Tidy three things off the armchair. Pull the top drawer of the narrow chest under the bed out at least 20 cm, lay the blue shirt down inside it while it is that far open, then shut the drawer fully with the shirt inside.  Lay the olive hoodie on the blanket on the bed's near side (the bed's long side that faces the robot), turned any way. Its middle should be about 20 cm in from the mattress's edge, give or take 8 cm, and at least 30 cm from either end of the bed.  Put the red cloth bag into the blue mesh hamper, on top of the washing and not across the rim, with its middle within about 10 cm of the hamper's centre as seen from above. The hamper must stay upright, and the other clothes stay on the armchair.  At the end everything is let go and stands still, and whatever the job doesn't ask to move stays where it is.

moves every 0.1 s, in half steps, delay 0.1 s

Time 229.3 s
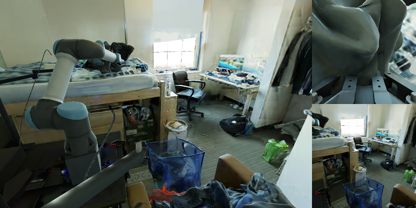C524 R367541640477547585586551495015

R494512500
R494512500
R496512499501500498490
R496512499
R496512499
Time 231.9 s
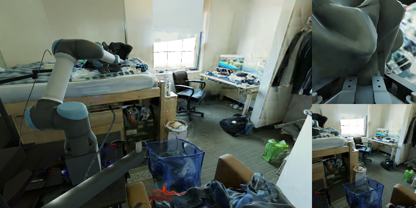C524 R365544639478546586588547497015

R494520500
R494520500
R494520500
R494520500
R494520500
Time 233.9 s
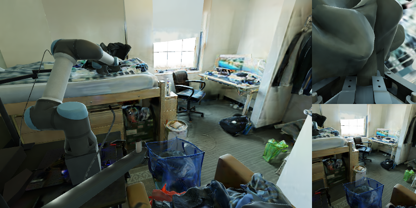C524 R363547638478546586588547497015

R499516504
R499518504
R499516502
R499516502
R499516502
R499516502
R501516502
R501516502
R501516502
R503506495
R505498488
R509488481
R509486483
R511486480
R511486480
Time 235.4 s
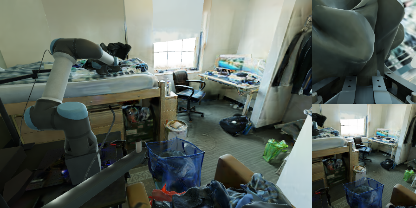C524 R363547636478547586588547497015

R511488480
R510488478
R509488481
R509488481
R507486481
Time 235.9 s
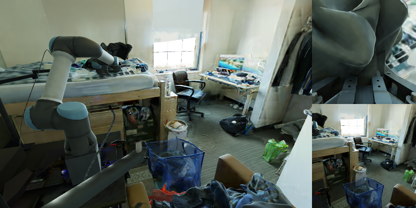C524 R365547634479547586588547496015

R504486484
R502488487
R501490489
R500492492
R500492492
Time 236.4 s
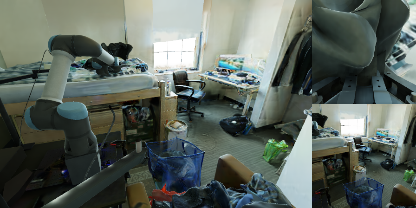C524 R366548631479547586588547496014

R500492494
R500492494
R498492494
R498494494
R498494494
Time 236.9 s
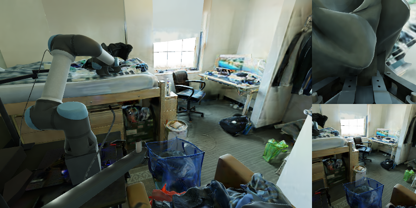C524 R366549630479547586588547496014

R498494494
R498494494
R500494494
R500496494
R501496496
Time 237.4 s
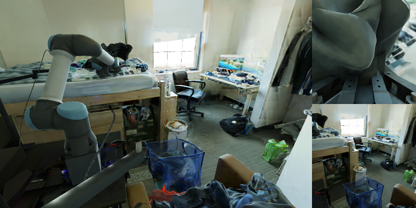C524 R366549630479547586588547496014

R499494496
R499492498
R499492498
R498490499
R498490499
R498492499
R498492501
R500494500
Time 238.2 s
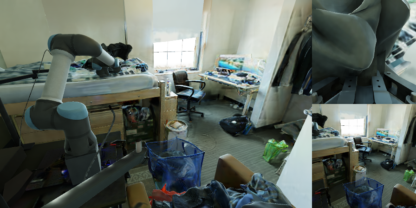C524 R366550629478547586588547496014

R500494500
R500496500
hold
hold
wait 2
R501498502500500500540
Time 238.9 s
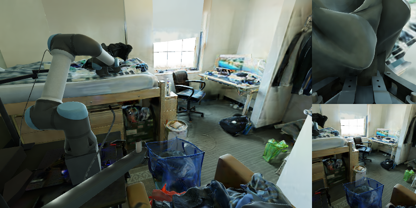C524 R366549629478547586588547497014

R500498500500500500540
R500500500500500500540
R500500500500500500540
R500500500500500500534
R500500500500500500519
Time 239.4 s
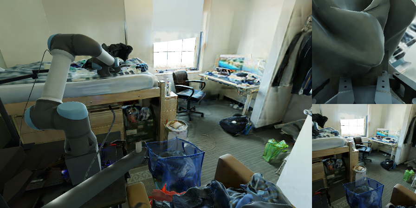C524 R366549629478546586588547497036

R500500500500500500505
hold
hold
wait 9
R508504506500500500510
R515506510500500500510
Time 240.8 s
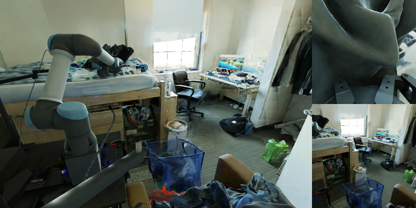C524 R366549629478546586588547497056

R520508513500500500510
R524512516500500500510
R524516516500500500513
R524520516498500501510
R522520517498500501510
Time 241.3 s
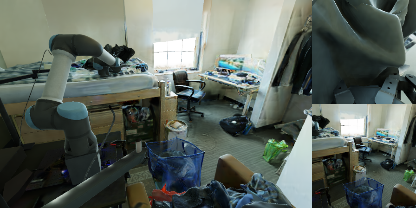C524 R369548630478546586588547497065

R521520515498500501510
R519520513
R519522513
R515522510
R514522511498500501510
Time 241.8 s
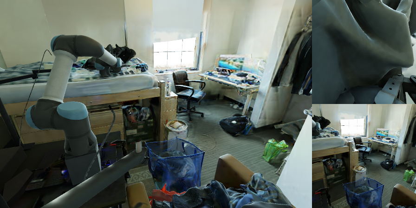C524 R371548632478545586588547497075

R514520511498500501510
R513520509498500501510
R511520509498500501510
R511520509
R511520507
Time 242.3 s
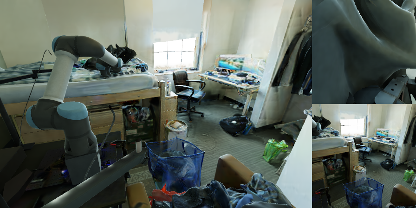C524 R373549633478545586588548497085

R511520507
R509520508
R509520508
R509518508
R509518508
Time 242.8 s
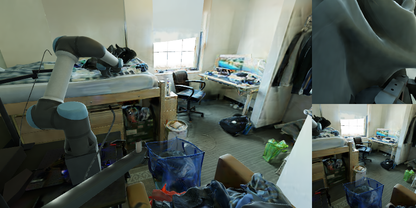C524 R374549634478545586588548497085

R509518508
R511520507
R511520507
R508520506
R506520507
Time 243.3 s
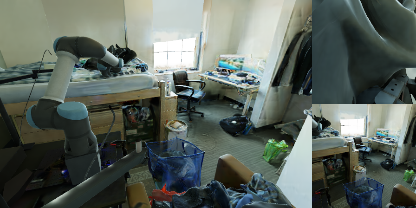C524 R375549634478545586588548497085

R506518505
R504518505
R503518503
R503514503
R502510501
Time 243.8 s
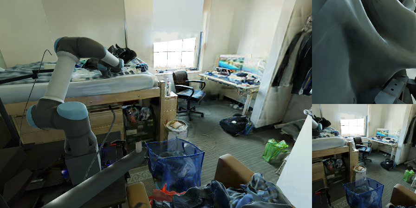C524 R376551635478546586588548497085

R502504499
hold
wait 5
R499496498
R500496500
R500494500
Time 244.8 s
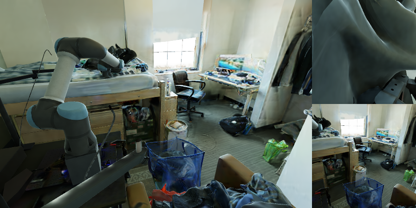C524 R376553635478546586588548497085

R500494500
R500494500
R502500501
R505504503
R507510504
R509514503
R510518505
R510522505
R510526505
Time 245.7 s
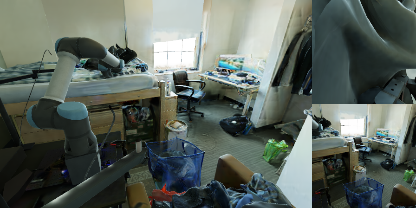C524 R377552635478545586588548497085

R508528506
R507528504
R507528504
R506528505
R506528505
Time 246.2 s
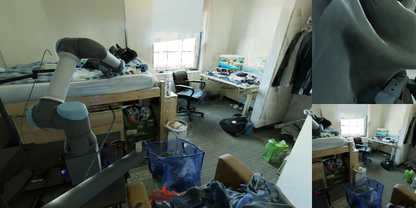C524 R378553636478545587588548497085

R506528505
R506528505
R506526505
R506526505
R506526505
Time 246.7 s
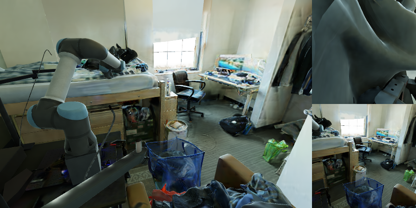C524 R379554636478545587588548497085

R506526505
R506526505
R505526503
R505526503
R503526503
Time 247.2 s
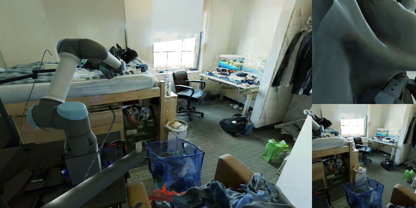C524 R380555636478545587588548497085

R503524503
R503522503
R501522504
R501520502
R501518502
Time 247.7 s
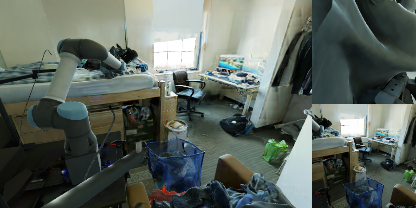C524 R380556636478545586588548497085

R501512502
R501510502
R500506500
hold
hold
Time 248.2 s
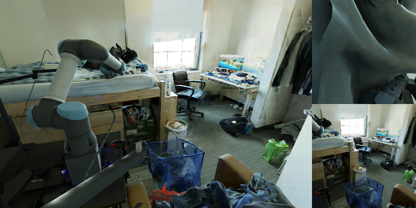C524 R380558637478546586588548497085

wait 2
R501502502491500497500
R499504504482500495500
R500504506472500491500
R497502505468500491500
R495496504475500493500
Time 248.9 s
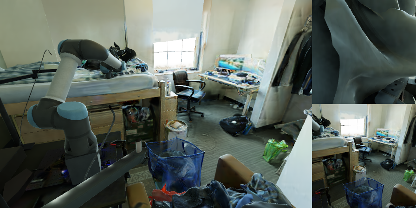C524 R381560637479552583589546494085

R492492502475498493500
R490488503477498494500
R488488503479498494500
R488490503477498494500
R487492504477498494500
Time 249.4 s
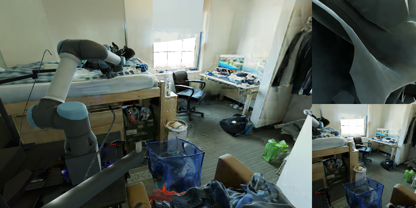C524 R381561638481563575590542488085

R487494504477498494500
R487496504475498495500
R487496504475498493500
R487498504477500494500
R487498504475500495500
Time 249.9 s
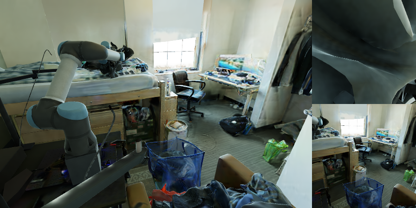C524 R381561639483572567591537483085

R487498504475500493500
R487498504477498494500
R488496502482498495500
R488496502489498497500
R489494499
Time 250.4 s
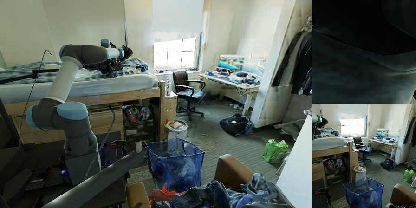C524 R380561639486582556592531478085

R489494499
R489492499
R490492501
R492494500
R494496502
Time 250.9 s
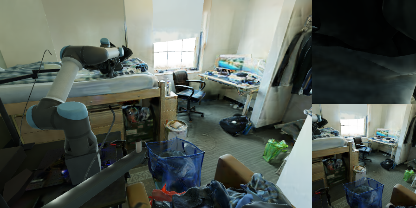C524 R380561639486583554593530478085

hold
hold
hold
hold
hold
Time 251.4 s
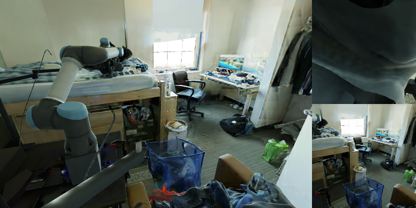C524 R379560639486583555593530478085

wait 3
R503494491
R504484484
R506480484
R506466479
R508456477
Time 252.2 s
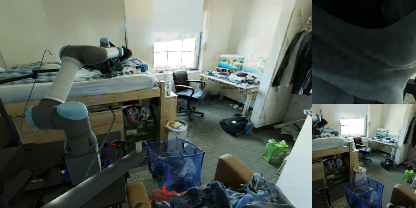C524 R379561639486583554593530478085

R508456479
R510452476
R512448476
R512452478
R512450476
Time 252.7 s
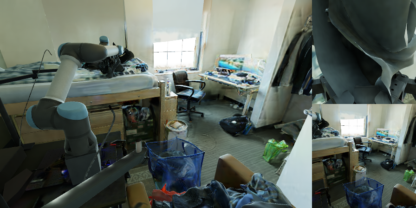C524 R379557636486583554593530478085

R512448476
R510452478
R509458483
R509468487
R508474491
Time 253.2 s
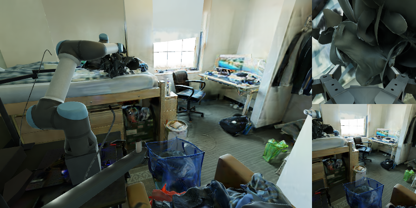C524 R380552633486583554593530478085

R508478493
R507480496
R508482498
R508482498
R506486498
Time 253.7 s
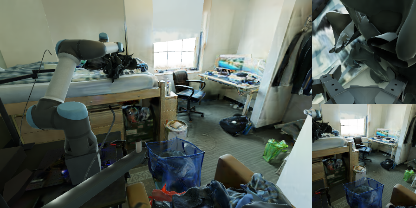C524 R380551632486583554593530478085

R504490499
R502494499
hold
hold
hold
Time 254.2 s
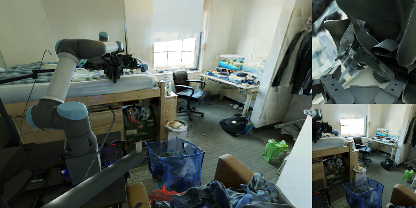C524 R381549632486583555593530478085

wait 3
R498504501
R498504501
R498504501
R490504507502500501500
R479506515504500501500
R477506515
R472508519507500502500
R469508522507500502500
R471510521507500502500
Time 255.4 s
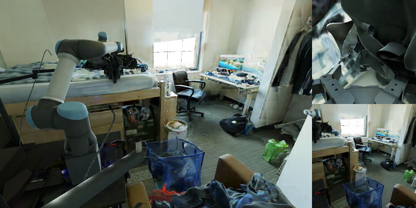C524 R379548633486581557593531479085

R469512522
R470514519505500503500
R470514519
R474516516503498503500
R474516516502498501500
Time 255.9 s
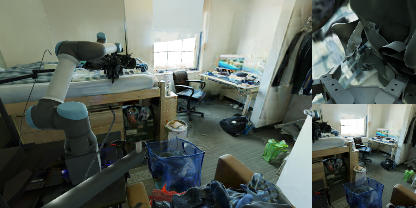C524 R375547636485578560592533480085

R475518516
R477520513502500501500
R479522513
R481520512
R483518511501500502500
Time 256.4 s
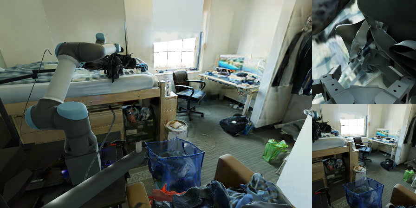C524 R372548638485577562592534481085

R484514509
R486512508
R488512508502500501500
R488512508
R490512507
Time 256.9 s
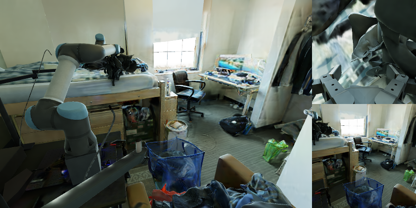C524 R370548639484576563592534481085

R489512505
R489514505
R489512505
R489512505
R489512505500498500500
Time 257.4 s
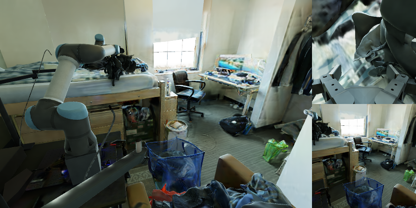C524 R369548640484575564592535481085

R491512505
R491512505
R492512507501500502500
R492510507
R491510505
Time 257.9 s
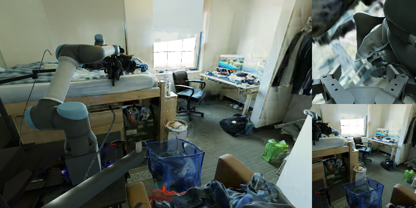C524 R368548641484575564592535482085

R493510504
R494510502
R494510502
R496510501
R496510501
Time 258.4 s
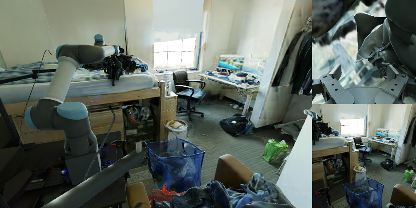C524 R368549641484575564592536482085

R498508501
R498506501
hold
hold
hold
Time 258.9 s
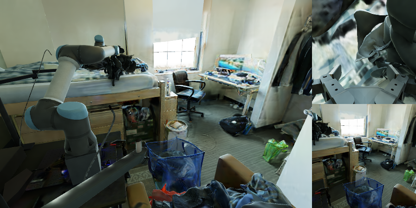C524 R367550642483575564592536482085

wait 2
R496498499
R492498500
R490498501
R488498502
R488500502
R490500501
R490500501
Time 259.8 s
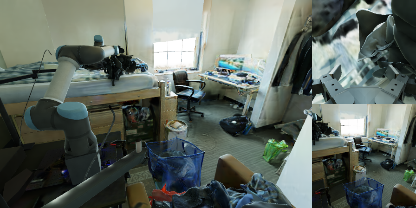C524 R366550642483575564592536482085

R490500501
R492500500
R492500500
R494500500
R494500500
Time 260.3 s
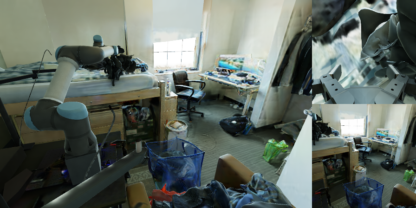C524 R364550642483575564592536482085

R494500500
R494500502
R492500502
R492500502
R492500500
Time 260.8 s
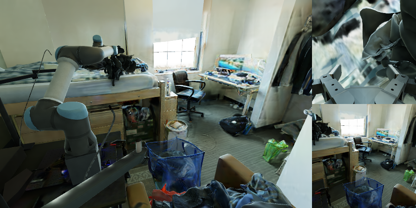C524 R363550642483575564592536482085

R492500500
R494500500
R496500499
hold
hold
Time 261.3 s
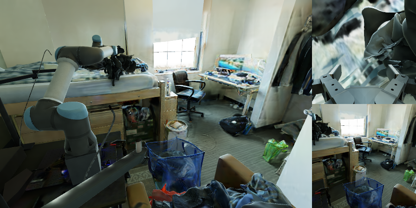C524 R362550642483575564592536482085

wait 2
R502492493
R504482484
R506474477
R506462471
R507456469
R509452466
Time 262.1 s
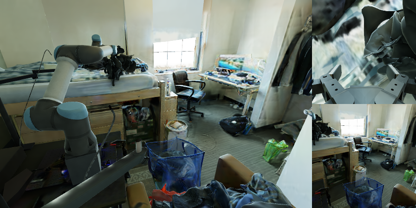C524 R362549640483576563592536482085

R511450466
R511448466
R511448466
R513448465
R513448465
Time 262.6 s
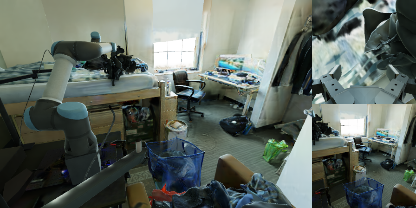C524 R362544636483576563592536482085

R512450463
R512450463
R512450463
R512450463
R512450463
